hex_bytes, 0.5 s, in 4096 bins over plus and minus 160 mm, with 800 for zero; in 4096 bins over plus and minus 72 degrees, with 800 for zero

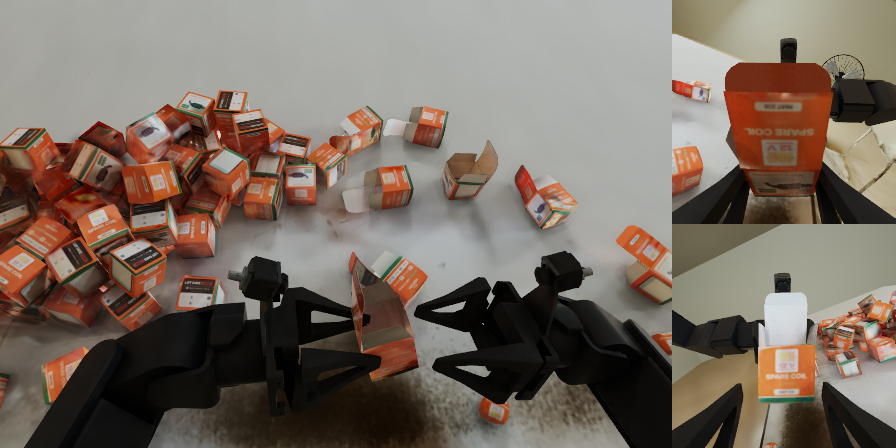R 112 395 124, -99 -16 -5, -10 36 93, 60. L 41 396 120, 99 4 12, 12 -36 -93, 47. Camera 579, 3 84 54, 100 -4 0

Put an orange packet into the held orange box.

4077432AF4FB43C7286275AC7E98438484279EE978
